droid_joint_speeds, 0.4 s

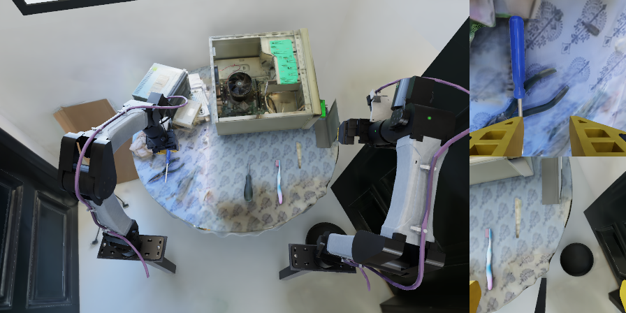R joints -13 76 97 -82 -5 -10, 275 -355 321, 49 -2 -87, -2 -100 1, 93. L joints -9 101 73 -56 7 -20, 331 234 90, 8 -14 -99, 17 -97 16, 29. Camera -136 -10 886, 50 0 -87, 5 -100 3

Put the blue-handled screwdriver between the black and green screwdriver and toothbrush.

[0.00, 0.00, 0.00, 0.00, 0.00, 0.00, 0.00, 0.13, 0.05, 0.05, -0.03, 0.02, 0.13, 0.68]
